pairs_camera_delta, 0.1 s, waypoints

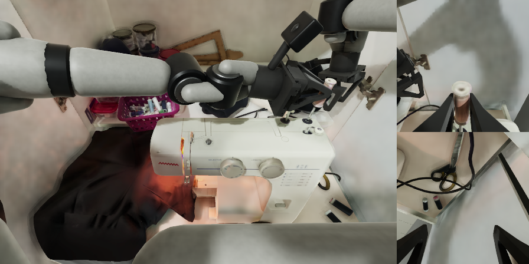R 372 -81 536, 15 85 51, 81 -40 43, 69. L 222 -75 352, 99 10 11, 0 73 -69, 16. Base. Camera 558, -1 -69 -72

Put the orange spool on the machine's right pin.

R: position x=+0 y=+0 z=+0 rotation rx=+0.1 ry=+0.0 rz=-0.1 grip=+1 | L: position x=+0 y=+5 z=+6 rotation rx=+0.0 ry=-0.1 rz=-0.2 grip=-16 | base forward=+0 left=+0 turn_left=+0.0
